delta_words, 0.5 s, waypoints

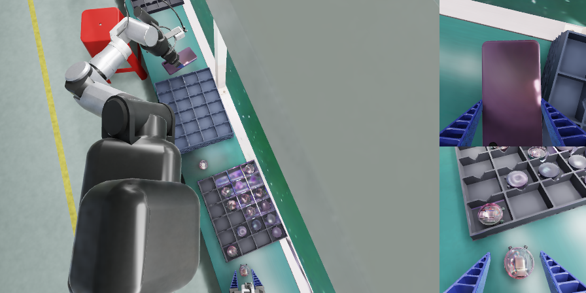R 97 970 -269, -6 69 72, 100 0 8, 64. L -193 899 649, 37 89 27, 59 0 -81, 76. Camera 1007, 0 97 25, 100 0 0

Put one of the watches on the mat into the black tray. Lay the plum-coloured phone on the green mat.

R right 6 down 5 near 8 tipaway 0 open 1 L left 23 down 47 away 37 ccw 5 close 14
